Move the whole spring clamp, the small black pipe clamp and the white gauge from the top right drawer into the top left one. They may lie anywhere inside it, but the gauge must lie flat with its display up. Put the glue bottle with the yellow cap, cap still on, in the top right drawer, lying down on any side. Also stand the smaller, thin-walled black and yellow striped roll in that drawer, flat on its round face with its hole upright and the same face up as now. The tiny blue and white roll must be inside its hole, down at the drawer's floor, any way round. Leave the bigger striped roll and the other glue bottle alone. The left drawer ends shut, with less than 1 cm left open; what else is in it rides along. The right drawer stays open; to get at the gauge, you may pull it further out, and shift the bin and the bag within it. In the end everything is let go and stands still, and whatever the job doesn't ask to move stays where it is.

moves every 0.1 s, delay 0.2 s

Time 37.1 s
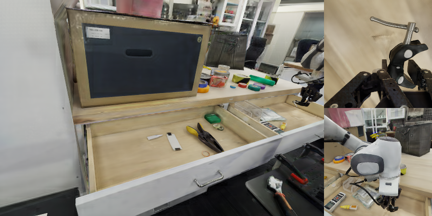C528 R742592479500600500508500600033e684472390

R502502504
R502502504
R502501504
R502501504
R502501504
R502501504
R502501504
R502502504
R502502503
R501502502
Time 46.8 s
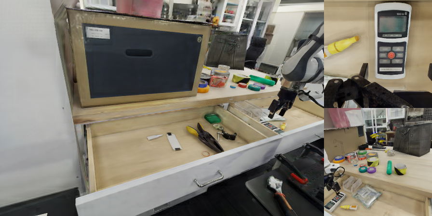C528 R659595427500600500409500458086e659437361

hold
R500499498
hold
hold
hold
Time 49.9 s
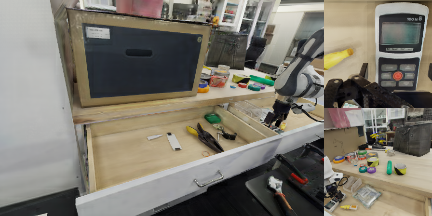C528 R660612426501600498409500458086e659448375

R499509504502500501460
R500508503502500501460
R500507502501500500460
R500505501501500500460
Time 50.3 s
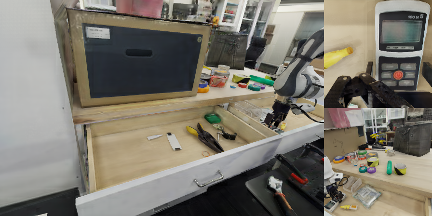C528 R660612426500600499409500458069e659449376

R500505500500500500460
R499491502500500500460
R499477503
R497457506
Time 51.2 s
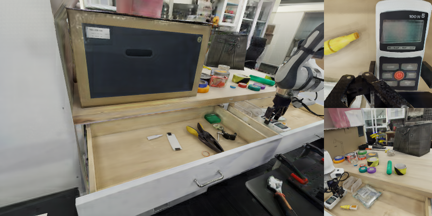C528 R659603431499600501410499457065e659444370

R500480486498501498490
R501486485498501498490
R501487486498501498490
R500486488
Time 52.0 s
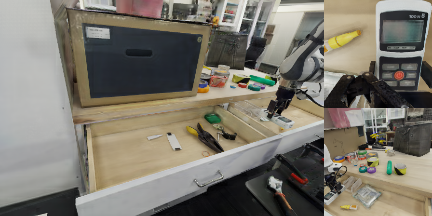C528 R659595430500600500410500457065e659438362

hold
R501502501
R501504501
R501504502
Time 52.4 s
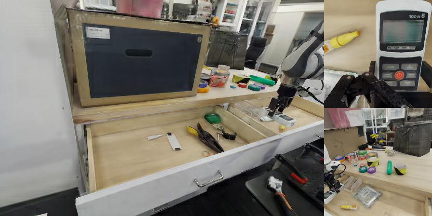C528 R659592429500600500409500458065e659436359

R500503502
R500503502
R500503502
R500503502
R500503503
R500502504
R500501504
R500500504
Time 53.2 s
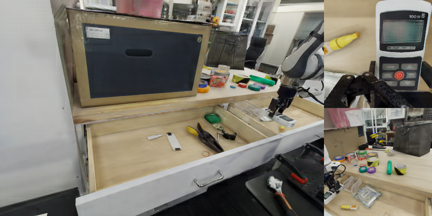C528 R659593428500600499409500458065e659437360

R500500504
R500500502
hold
hold
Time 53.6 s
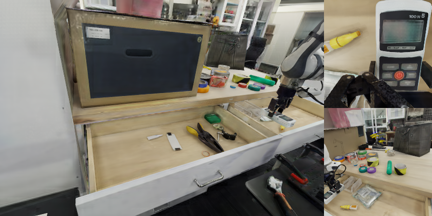C528 R659593429500600500409500458065e659437360

hold
R487495495
R475490490
R450482481
R430474471
R415470461
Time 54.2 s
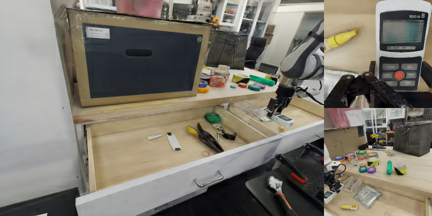C528 R656593429500600500410500457065e658437359

R410469453
R411473450
R414478450
R417485451
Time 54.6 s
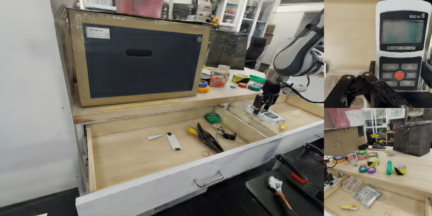C528 R631587423500600501410500457065e653434353

R418490453
R418494454
R417495458
R415496461498502498490
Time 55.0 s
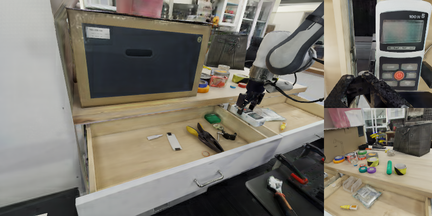C528 R603584410498600502410499457065e647432347

R413499464498502498490
R412501465498502498490
R411503465498501497490
R411504466498501497490
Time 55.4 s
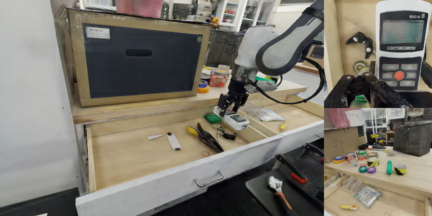C528 R577582397498600502410499457065e640433345

R410504466498501497490
R410505466498501497490
R409505467499502497490
R409509467499502497490
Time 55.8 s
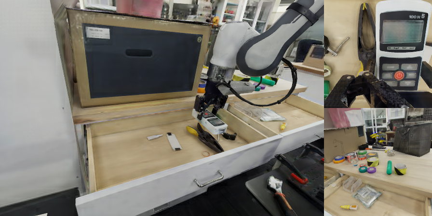C528 R551581386497600501410498457065e629438346

R408513467499501497490
R418528471499501497490
R428542475499501497490
R449559483499501497490
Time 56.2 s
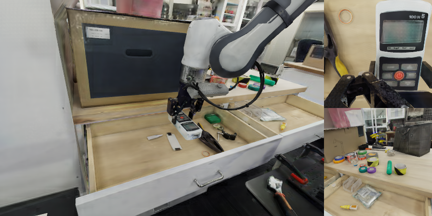C528 R525582376497600501410498457065e616447347

R465570490499501497490
R480566497500501497490
R486558502
R489542503
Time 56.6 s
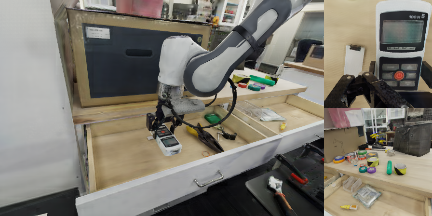C528 R510598369499600499410499457065e603460348

R491529502
R491517500
R493510499
R494506499
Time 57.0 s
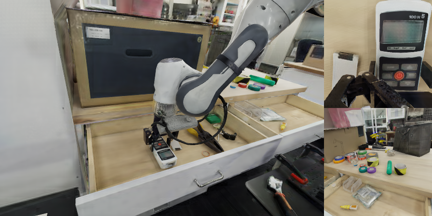C528 R509612370500600499409499458065e597471351

R495505498
R496505498
R497505498
R497505498
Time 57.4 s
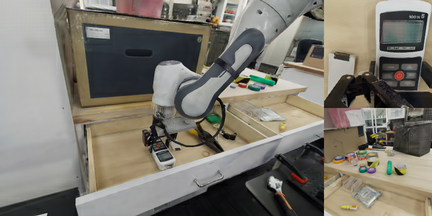C528 R508613370500600499409499458065e596472351

R497505498
R497505498
R497505498
R497505498
R498505498
R500505498
R501505499
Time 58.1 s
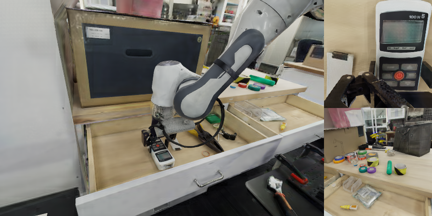C528 R507613370500600500409500458065e596473350

R502505499
R502505499
R502505499499500499520
R502504499499500499520
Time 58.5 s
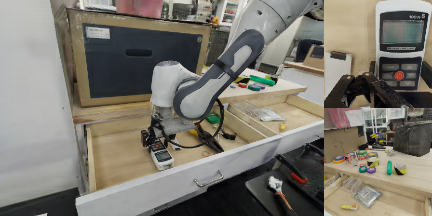C528 R507613370500600501409500458065e595473349

R502490499499500499520
R502475499499500499513
R504445498
R508419496
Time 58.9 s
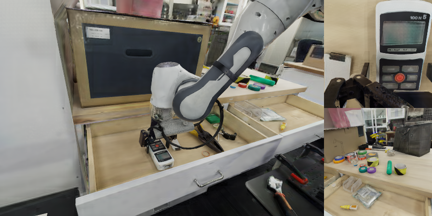C528 R507614370500600501409500458083e595473349

R527406485502500500500
R548403473504500500500
R577425458508500502500
R598447448513500503500
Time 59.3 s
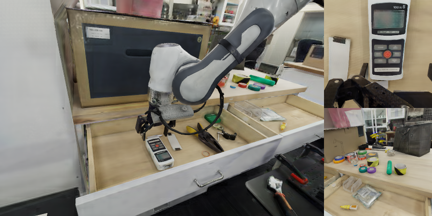C528 R503597371496600503409498458085e600464346

R610469443516500505460
R617482441516500506460
R619489443515500507460
R615490449514501507460
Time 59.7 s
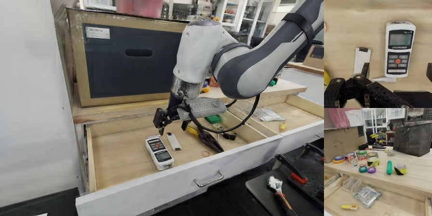C528 R521583359492598518410501457077e613445335

R589490463508501506460
R585494469508501506460
R584499474510501507460
R573519481508501506469
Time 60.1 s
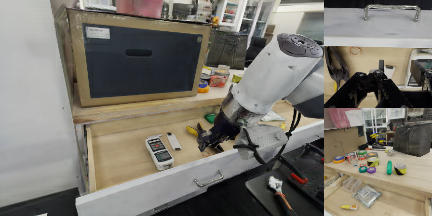C528 R547584346486593533410502457036e626435325

R560535486506501503479
R538539497503502501489
R521541505
R508532512
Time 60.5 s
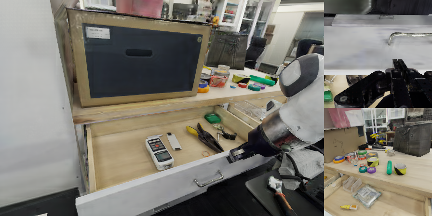C528 R564589340480589540410499456001e630433323

R500522517
R496512521
R495506523
R491502534
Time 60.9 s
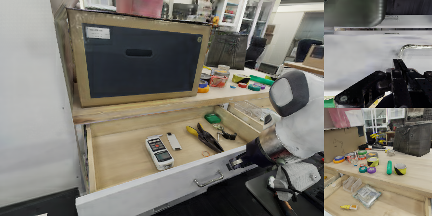C528 R565598343480589542409500458000e621438323

R487500545
R480499562
R474498574
R471498581
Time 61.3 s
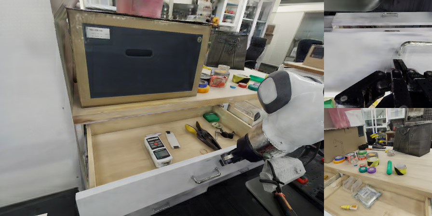C528 R562600349480589541409499458000e617440326

R470498584
R470499582
R471500579
R471501576
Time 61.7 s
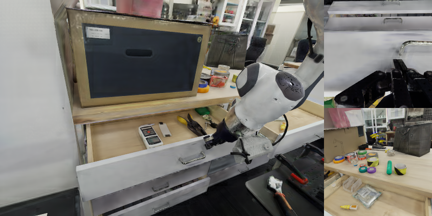C528 R553599369481589542409499459000e613444333

R471501573
R471502571
R472502569
R476502560
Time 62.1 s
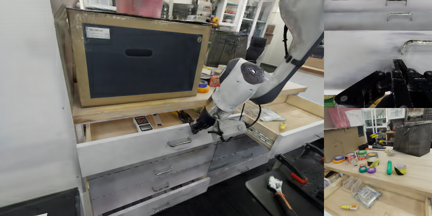C528 R544599390481589542409500459000e610450342

R480502551
R485501537
R488501526
R492500516
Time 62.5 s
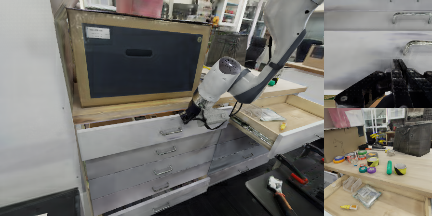C528 R537599408482588543409501459000e607456349

R494499511
R496498508
R497497508
R498496508
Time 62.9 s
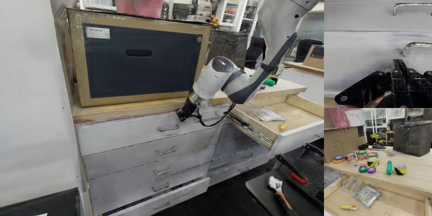C528 R534600412482589543409501458000e607458352

R499496509
R499495509
R499495509
R499495509
